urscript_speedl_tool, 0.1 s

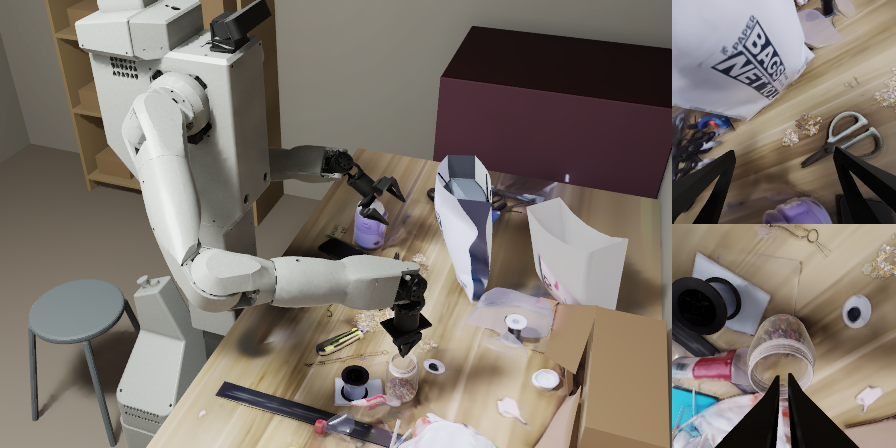R 162 1209 1229, -1 100 -1, 88 1 48, 8. L 170 1154 1756, 75 62 -24, -57 43 -70, 90. Camera 1347, 0 56 83, 100 0 0

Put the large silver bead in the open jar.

speedl(in_tool([0.110, 0.047, -0.027, 0.02, 0.03, 0.40]), a=5) # right
rq_move(229) # right
speedl(in_tool([0.000, 0.000, 0.000, 0.00, 0.00, 0.00]), a=5) # left
rq_move(2) # left
